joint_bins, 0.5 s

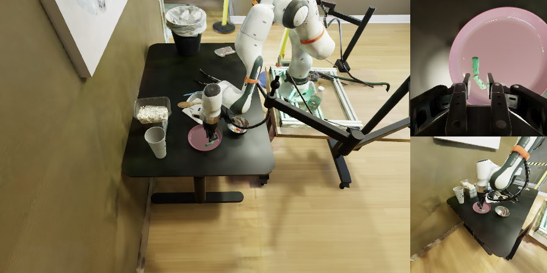R joints 29 37 7 -116 -13 153 19, 475 353 59, 1 -2 -100, 45 -90 2, 28. Camera 464 1075 1037, 3 -60 -80, -100 -5 0

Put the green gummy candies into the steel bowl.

132 134 126 131 120 131 127 83
